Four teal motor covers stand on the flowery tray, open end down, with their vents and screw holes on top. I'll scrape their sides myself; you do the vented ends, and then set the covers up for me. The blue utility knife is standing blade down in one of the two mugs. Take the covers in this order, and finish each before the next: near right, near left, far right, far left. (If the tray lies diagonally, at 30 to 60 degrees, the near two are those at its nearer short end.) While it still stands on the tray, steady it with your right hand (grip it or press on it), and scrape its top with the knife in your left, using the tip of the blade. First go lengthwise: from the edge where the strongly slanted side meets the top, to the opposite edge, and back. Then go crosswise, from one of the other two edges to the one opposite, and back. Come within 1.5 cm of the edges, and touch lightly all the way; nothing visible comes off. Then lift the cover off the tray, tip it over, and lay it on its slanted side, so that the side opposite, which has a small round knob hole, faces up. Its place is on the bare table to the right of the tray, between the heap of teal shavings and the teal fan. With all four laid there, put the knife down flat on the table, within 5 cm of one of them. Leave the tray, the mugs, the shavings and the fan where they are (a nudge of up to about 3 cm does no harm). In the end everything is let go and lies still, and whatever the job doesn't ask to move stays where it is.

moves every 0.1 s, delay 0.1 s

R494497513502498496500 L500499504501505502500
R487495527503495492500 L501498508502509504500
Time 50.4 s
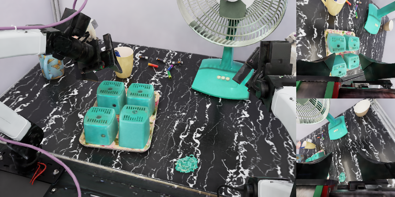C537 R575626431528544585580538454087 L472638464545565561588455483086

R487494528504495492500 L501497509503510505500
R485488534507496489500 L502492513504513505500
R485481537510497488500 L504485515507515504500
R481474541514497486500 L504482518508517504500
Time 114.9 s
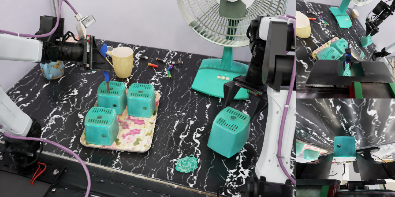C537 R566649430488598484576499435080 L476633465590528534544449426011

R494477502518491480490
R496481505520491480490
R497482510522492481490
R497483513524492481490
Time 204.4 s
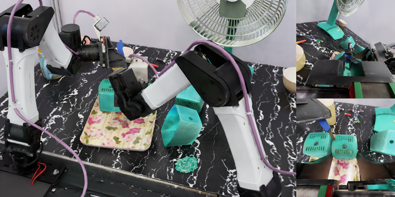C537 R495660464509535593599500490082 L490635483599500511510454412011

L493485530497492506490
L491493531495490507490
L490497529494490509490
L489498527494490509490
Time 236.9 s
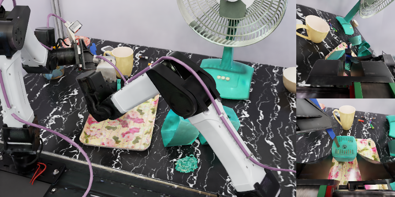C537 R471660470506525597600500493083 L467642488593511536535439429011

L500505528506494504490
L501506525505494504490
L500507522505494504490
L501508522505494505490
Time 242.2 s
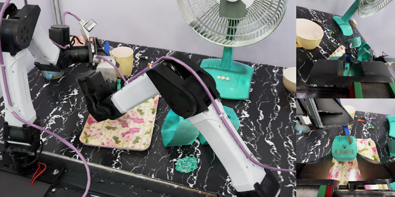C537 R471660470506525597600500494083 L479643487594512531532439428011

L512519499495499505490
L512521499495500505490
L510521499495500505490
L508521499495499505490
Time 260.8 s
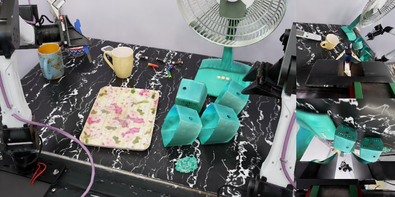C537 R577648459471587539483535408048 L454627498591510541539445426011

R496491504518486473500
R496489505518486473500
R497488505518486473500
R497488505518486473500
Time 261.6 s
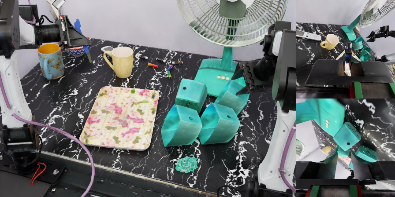C537 R571645457490582556523557421048 L454627498591510541539445426011

R499484507520488472500
R500482508520488472500
R500482508520489472500 L515498498500502501490
R501481509520490472500 L529496496500504502490
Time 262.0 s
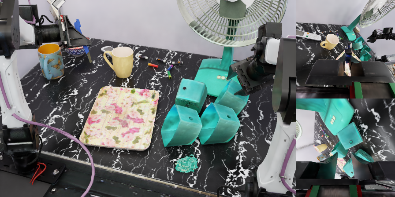C537 R568643457497575566545560434048 L454627498591510541539445426011

R503483509516493477500 L530496497500503502490
R503483509515495479500 L536494494501505503490
R504482509515495480500 L535492495502505503490
R502484506515495480500 L539491494503506504490
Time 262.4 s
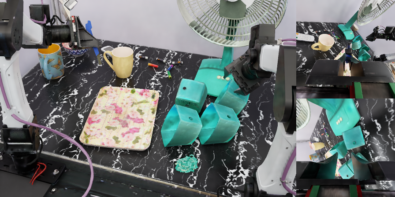C537 R567642457503567574560558445048 L465628495593512535535444425011

R500482505516495480500 L543489491506508504490
R501480506517495480500 L544489489508509504490
R501479507517496480500 L543490489508510504490
R503481508514498484500 L529491495507506503490
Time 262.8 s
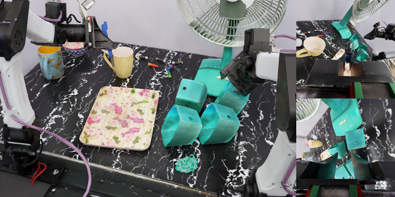C537 R565640457506559581573552456048 L481627490596515523527447420011

R502481507514498484500 L529491494508507503490
R502481506515498483500 L531495492508508503490
R500481504516497482500 L539495488508510503490
R501481504514499485500 L532495492507508502490
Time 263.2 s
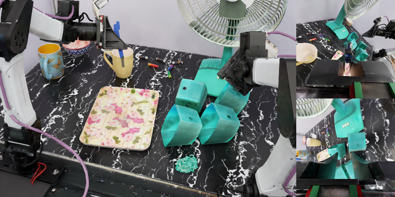C537 R564640457508553584580547463048 L489625486597516517522452415011

R501478506515499485500 L532499492507508502490
R501478505516499484500 L532503493506508503490
R500480503516498482500 L539504491507510503490
R501480503514500486500 L533503493506508503490
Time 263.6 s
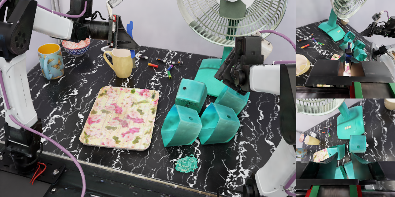C537 R562638456509544589587539471048 L501624481598516506513458410011

R501478504515500485500 L534504491506508503490
R500477504516500485500 L533504492506507503490
R498479501517500483500 L540503491507509503490
R500480502515501487500 L533504493505507503490
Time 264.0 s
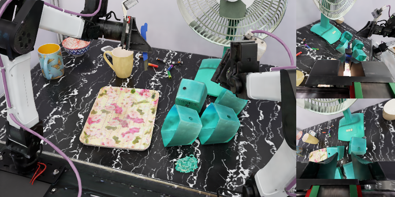C537 R560637456510537592592532477048 L509623477598518500507462408011

R501478502516501487500 L534505491505507503490
R501477502517502487500 L534506492505507503490
R498479500518501485500 L541505491506508503490
R499480501515502488500 L533506493505506502490
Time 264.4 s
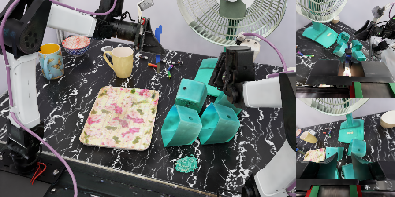C537 R558637456511529595596523482048 L520623473598520492499466406011

R499479502516502489500 L535508491505506503490
R500480502516502490500 L535508492505505503490
R497486500516502489500 L543506493506506503490
R499489500512502492500 L534507495505504502490
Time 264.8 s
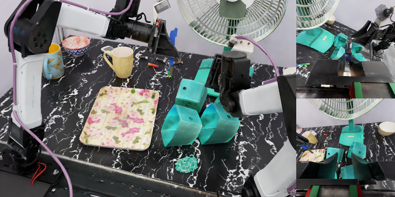C537 R556635455510518598598514487048 L532624469596522485492470405011

R498491501512503493500 L535509493505504503490
R498490501512503494500 L536511494505503504490
R496494500512502493500 L545509495505503504490
R498495499510502495500 L534510497504502503490
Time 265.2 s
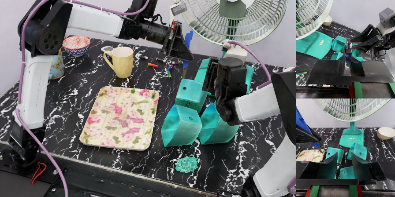C537 R554636456510512599599510489048 L541624466595524483489473404011

R500493500510502496500 L535514493503502504490
R500491500511503497500 L533515495503501504490
R498493500510502497500 L538512497504500504490
R499494499508502498500 L529511499504500503490
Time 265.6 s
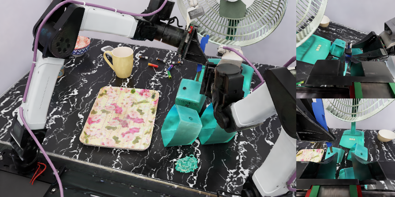C537 R553638456509508599599506490048 L553627463594527481487475404011

R501491499507503499500 L522512492503500503490
R503488499507503500500 L516511490503500503490
R503490498506503500500 L515509491503499502490
R503492498505503500500 L515508491503500502490
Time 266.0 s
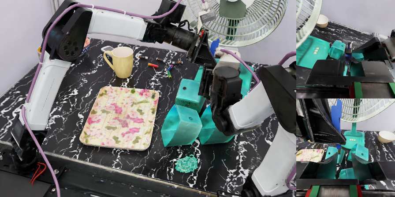C537 R552637456509505599599506490048 L556629459593530481488476404011

R503493498504503500500 L512507492
R502495498504503500500 L509506494
R502496499503502500500 L506506495
R501498499 L505505494
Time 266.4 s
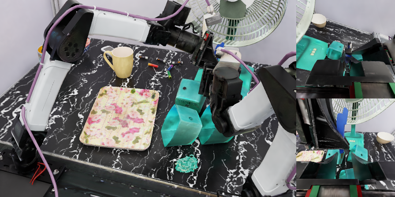C537 R553636456511502599599507489048 L558629457593531481488477404011

L504505492
L503505491
L502504493
L502499497
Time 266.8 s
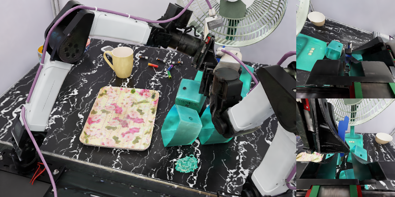C537 R553635456512501599599507488048 L558632455592533481489476404011

L502495499502500497490
L502495499502500497490
L502494499502500498490
L502494498
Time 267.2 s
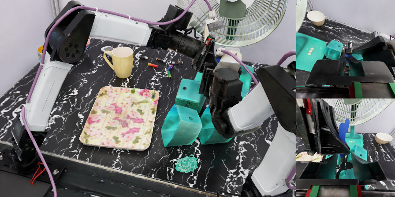C537 R553635456512501599599507488048 L559632455593533481489476404011

L501494498
L501494498
L501494498
L501494498
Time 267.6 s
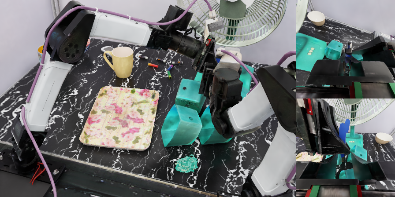C537 R553635456512501599599507488048 L559632455593533481489477403011

L500495499
L500496501
L500497502
L500499502
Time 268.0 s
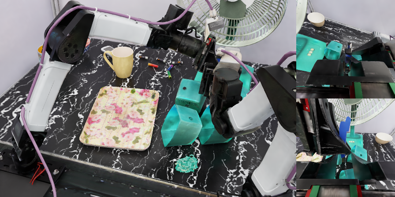C537 R553635456512501599599507488048 L559631454593532481488477403011

hold
hold
hold
hold
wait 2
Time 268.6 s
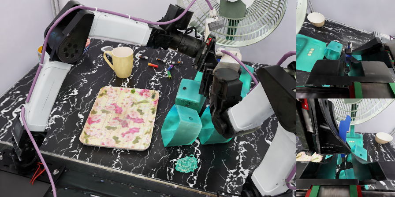C537 R553636456512501599599507488048 L559631454593532481488477403011

hold
R500499500500500500460
R500499500500500500460
R500499500500500500463
R502497501501501500486
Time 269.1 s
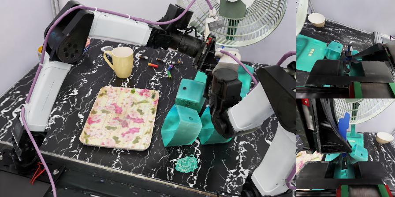C537 R553636455511502599599506489015 L559630454593532481488478403011

R502497501501500500486
R502497501501500500486
R502497501
R500497500
R500497500 L500500500500500500516
R500497500 L500500500500500500516
R500497500 L500500500500500500514
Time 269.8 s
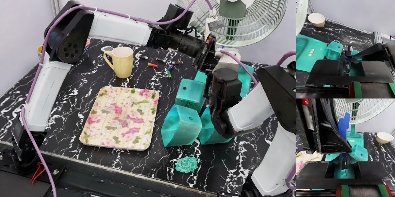C537 R553636455511502599599506489015 L559630455593532482488478403024

R500497500
R500497500 L499502499
R500497500 L499502499
R500497500
R500497500 L485500502
R500497500 L470498505
R500497500 L471498504
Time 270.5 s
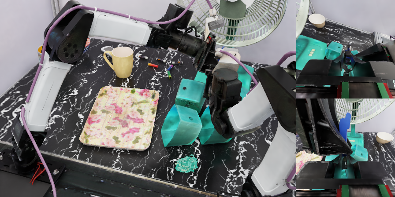C537 R552636455511502599599506489015 L556629455593531482488479403025

R513492503500503503490 L463498506
R525488506499505506490 L461500508
R523489506499505506490 L467509504498501502500
R524491507495504509490 L471508504
